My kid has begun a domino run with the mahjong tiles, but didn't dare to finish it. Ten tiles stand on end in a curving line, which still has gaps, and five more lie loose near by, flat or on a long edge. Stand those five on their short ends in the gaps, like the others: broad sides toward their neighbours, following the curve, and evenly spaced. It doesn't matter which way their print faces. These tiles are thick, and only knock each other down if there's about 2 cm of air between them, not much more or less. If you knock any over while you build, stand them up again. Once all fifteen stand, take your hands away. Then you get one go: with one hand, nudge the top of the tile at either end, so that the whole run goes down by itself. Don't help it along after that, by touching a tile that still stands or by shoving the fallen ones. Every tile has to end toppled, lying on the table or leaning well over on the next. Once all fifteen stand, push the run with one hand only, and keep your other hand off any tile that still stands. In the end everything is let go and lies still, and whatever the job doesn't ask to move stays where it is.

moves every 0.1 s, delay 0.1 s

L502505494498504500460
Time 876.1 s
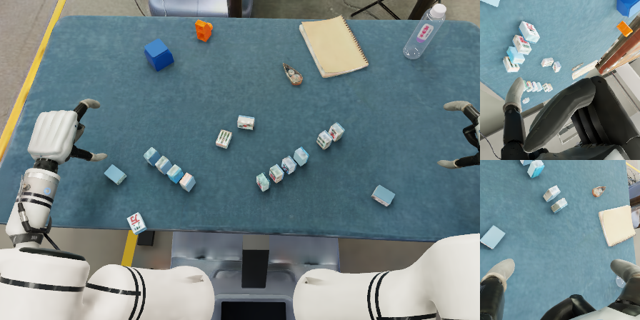C567 R601660332456577546505451587100e621592255 L416666340566563542489453588098e381597263

L504510489495509501460
L505517481492515503479
L508520476491519503495
L509526470488523504500
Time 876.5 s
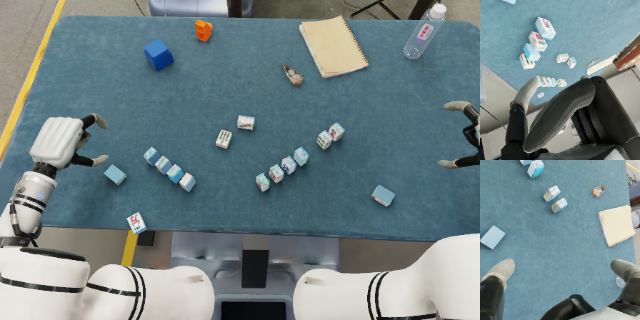C567 R601660332456577546505451587100e621592255 L418670334571566526503461592055e381594265

L511529466487527504500
L511531464486529505500
L513532463486529504500
L513530466487527503500
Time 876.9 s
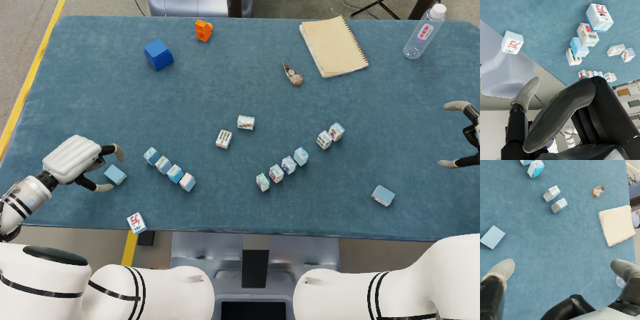C567 R601660332456577546505451587100e621592255 L423682319570570484540480590054e383593272

L512527469488525503500
L511522475491521502500
L509519478492518501500
L507514484494513501500
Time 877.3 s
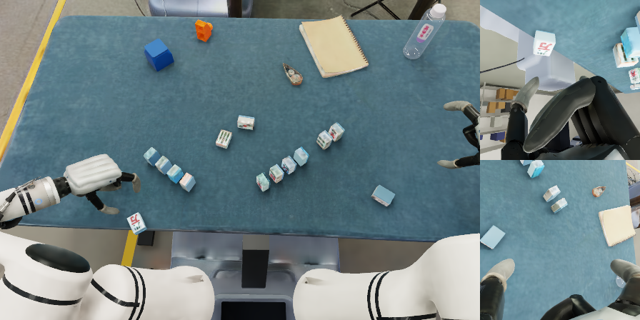C567 R601660332456577546505451587100e621592255 L427693307557567452567496574054e386598281

L506510489496509501500
L503504494498505500500
L501501498
hold
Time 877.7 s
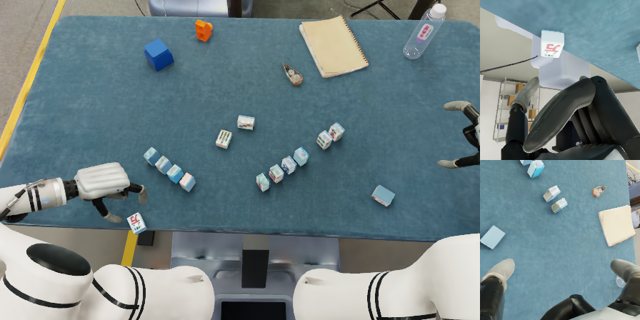C567 R601660332456577546505451587100e621592255 L428696304550565443575500566054e388601284

hold
hold
L501500499502501501500
L501501498504501502500
L499502498507502503500
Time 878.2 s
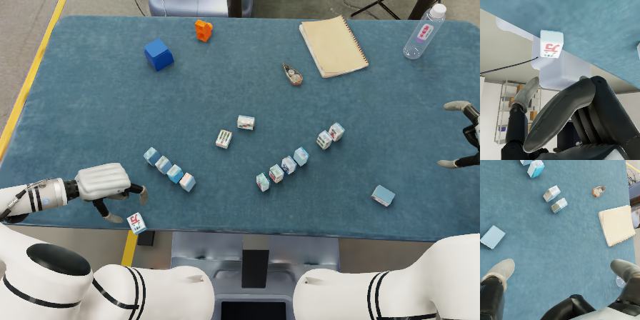C567 R601660332456577546505451587100e621592255 L429696303549566443576499565054e388601284

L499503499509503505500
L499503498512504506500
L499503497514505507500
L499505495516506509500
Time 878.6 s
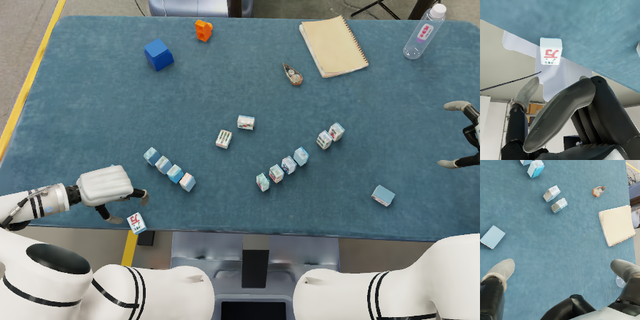C567 R601660332456577546505451587100e621592255 L429698303541578452580495560054e387599282

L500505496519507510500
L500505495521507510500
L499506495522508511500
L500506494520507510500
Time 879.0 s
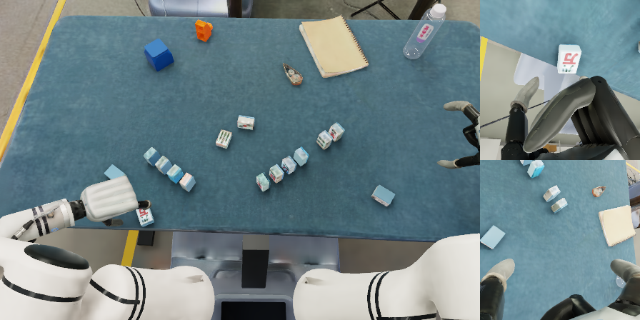C567 R601660332456577546505451587100e621592255 L428700302523594476588491547054e384598275

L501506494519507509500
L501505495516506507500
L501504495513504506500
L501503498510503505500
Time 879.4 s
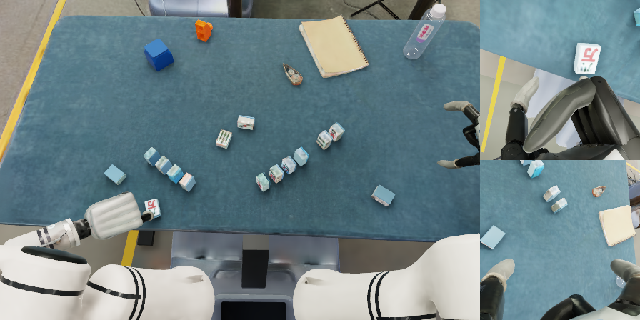C567 R601660332456577546505451587100e621592255 L428702300509600501593491535054e382601268

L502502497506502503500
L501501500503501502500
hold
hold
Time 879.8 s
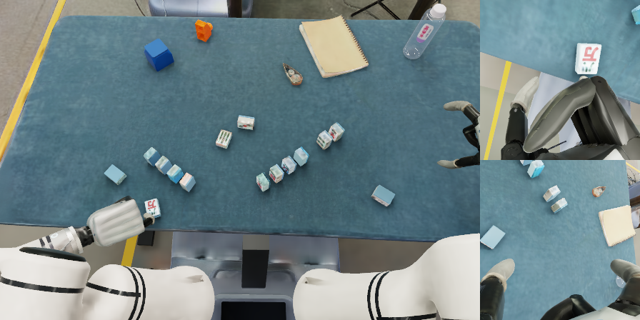C567 R601660332456577546505451587100e621592255 L428703299505600507594493532054e382603265

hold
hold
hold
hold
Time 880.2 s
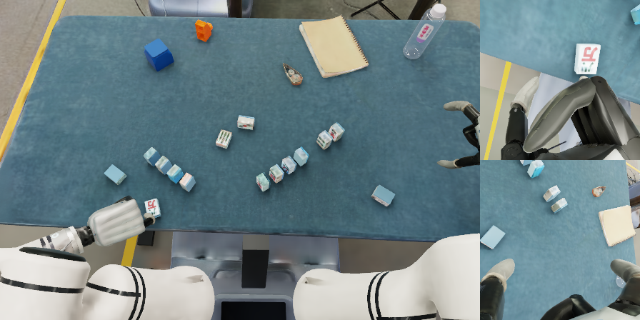C567 R601660332456577546505451587100e621592255 L429703299505600508595493532053e382603265

hold
L502500501505501501500
L504500503509503503500
L508501503513504504500
L509501505517504505500
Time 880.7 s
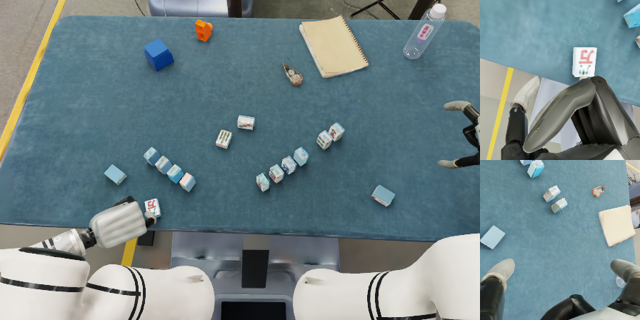C567 R601660332456577546505451587100e621592255 L429703301501598518596493528053e382605263

L511502503517504505500
L511501504518504505500
L511501504517504504500
L510502504515504504500
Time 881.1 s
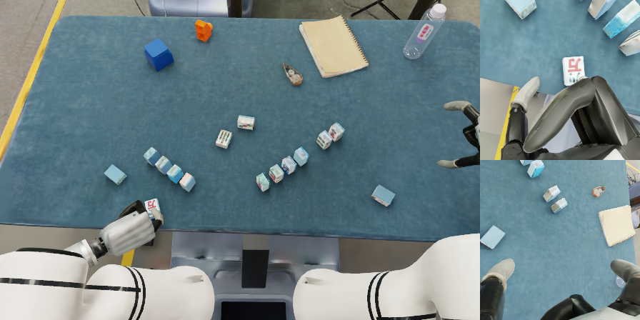C567 R601660332456577546505451587100e621592255 L433703303495589544598496520053e383613257

L509502504514504504500
L508503504513503503500
L508505503512503503500
L508506503510503503500
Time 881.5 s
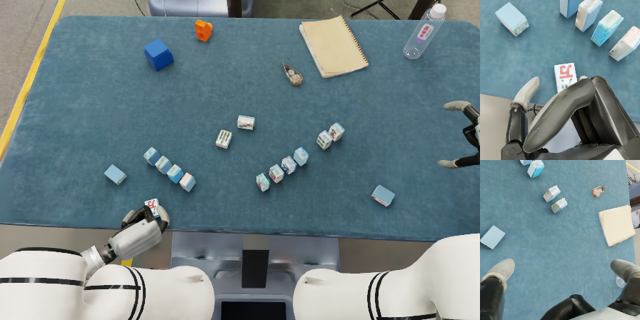C567 R601660332456577546505451587100e621592255 L436705305492578562599499514053e386622253

L506509502507502501500
L505512502505501500500
L504512500503501500500
L503510500
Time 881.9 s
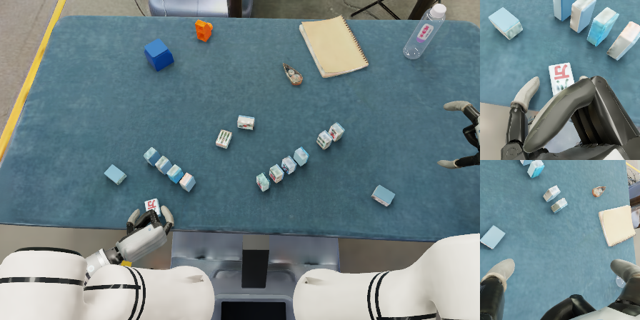C567 R601660332456577546505451587100e621592255 L437709306492571570599501511053e390630252

L502507499
L502505499
L502502499500500499468
L502501499500500500468
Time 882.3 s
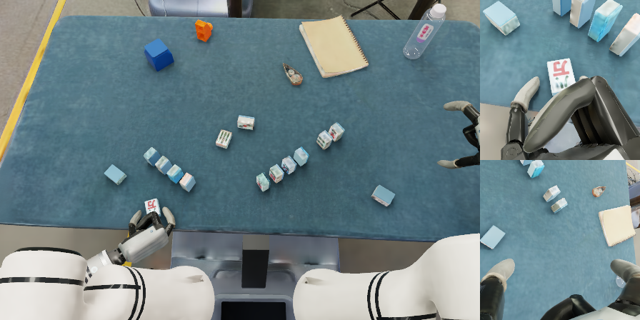C567 R601660332456577546505451587100e621592255 L437712306492571570599500511042e393633252

L502500499500500500491
L501500499500500500493
L500500500500500500493
L500500500500500500493
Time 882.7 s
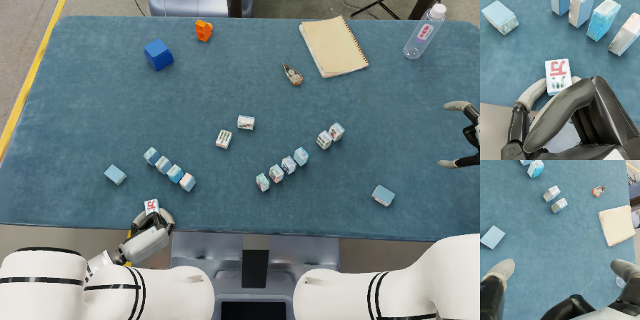C567 R601660332456577546505451587100e621592255 L438712306492571570599500511031e393633252

L500494500
L500489500
L499480500
L499474500
L500467501497499498490
